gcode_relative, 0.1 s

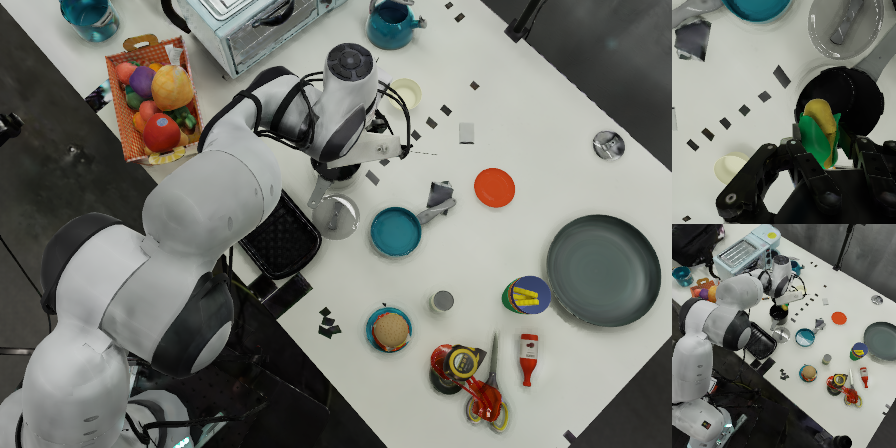R 691 -63 135, 4 -2 -100, -63 78 -4, 44. Camera 306 -243 1179, 20 11 -97, 49 -87 0

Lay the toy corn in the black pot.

G91 G1 X-0.2 Y5.0 Z-0.1 A0.2 B0.1 C-0.6 S4.4
